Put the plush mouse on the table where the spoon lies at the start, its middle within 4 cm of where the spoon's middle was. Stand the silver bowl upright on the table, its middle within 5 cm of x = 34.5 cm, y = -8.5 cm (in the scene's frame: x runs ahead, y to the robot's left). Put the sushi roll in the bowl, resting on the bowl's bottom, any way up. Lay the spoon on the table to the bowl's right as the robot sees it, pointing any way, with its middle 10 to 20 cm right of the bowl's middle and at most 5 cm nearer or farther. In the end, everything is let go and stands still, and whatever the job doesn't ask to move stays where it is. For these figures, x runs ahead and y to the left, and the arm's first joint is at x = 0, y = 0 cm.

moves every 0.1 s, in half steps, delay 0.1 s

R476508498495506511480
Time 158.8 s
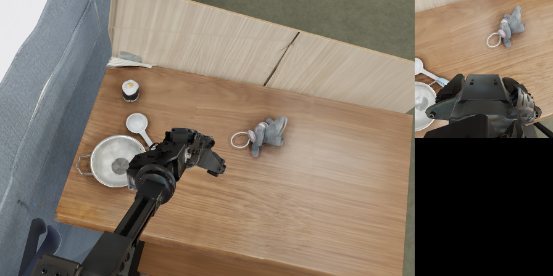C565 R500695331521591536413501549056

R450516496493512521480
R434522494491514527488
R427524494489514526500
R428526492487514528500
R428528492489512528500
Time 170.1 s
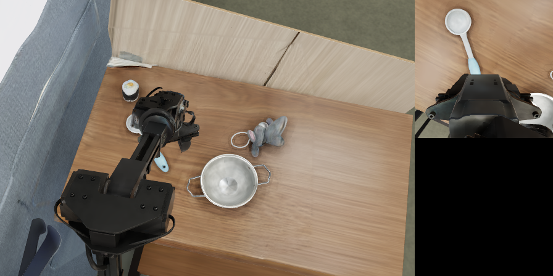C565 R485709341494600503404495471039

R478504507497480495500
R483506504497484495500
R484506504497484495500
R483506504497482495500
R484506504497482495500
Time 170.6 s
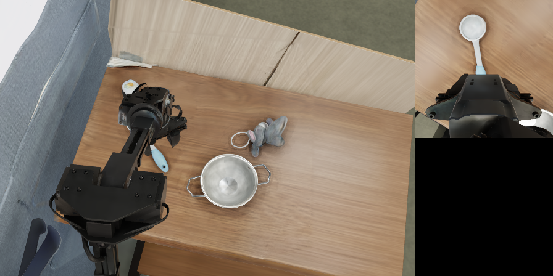C565 R480711343496600502409497459039

R484506506497482495500
R484506506498482493500
R487502503499488496500
R492500500499492498500
R496500499499494498500
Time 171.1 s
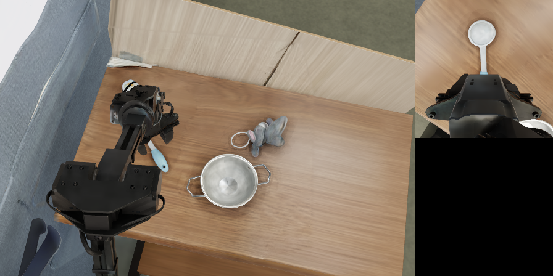C565 R478712345498600501413499450039

R496498499
R496498499
R496498499
hold
hold
hold
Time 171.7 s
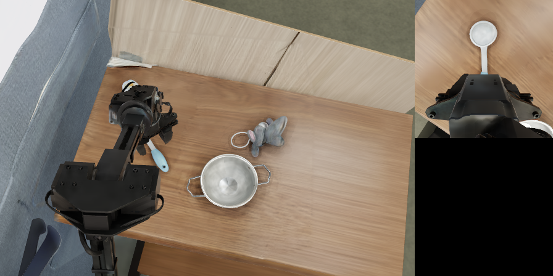C565 R478712345498600501414499449039

hold
hold
R504528493
R510558486
R509546490
R507540487
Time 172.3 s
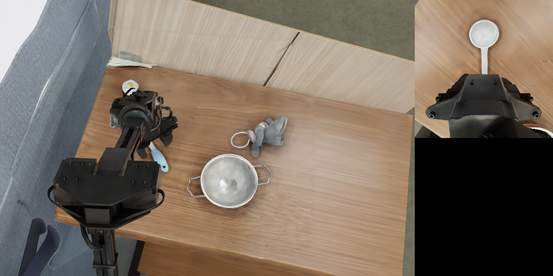C565 R477719343499600499415498447039

R505536497
R505528495500502500467
R506516493498502500467
R505506495500504500480
R503506495500504500491
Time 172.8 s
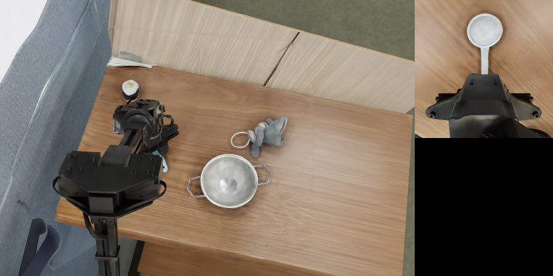C565 R478722344499600501415500447017

R503506495500502500491
R503506495500502500491
R503484497
R503464497
R502430499
R503398503
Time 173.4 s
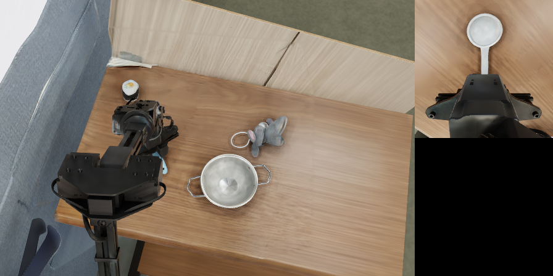C565 R478718342499600498415498447017

R502424507
R504464509
R502486507
R503490505
R503492503
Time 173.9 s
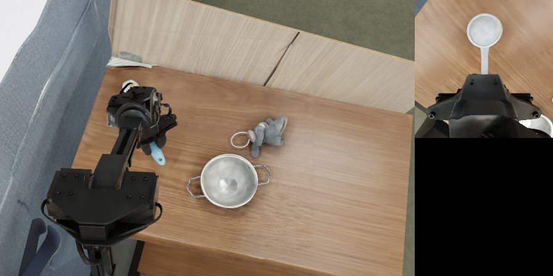C565 R478710342499600500415499447017

R503492505
R503494503
R503494503
hold
hold
hold
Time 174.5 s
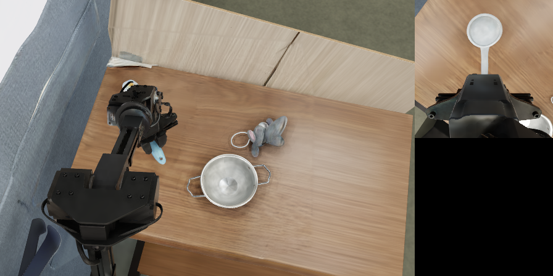C565 R478709342499600500415499447017

hold
R527502490500510500490
R555502479500518500490
R559502478500520500490
R562504474500520500490
R565504473500522500490
R571502471500524500490
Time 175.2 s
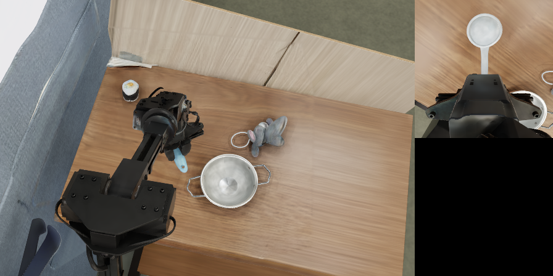C565 R491709338499600499408499462017

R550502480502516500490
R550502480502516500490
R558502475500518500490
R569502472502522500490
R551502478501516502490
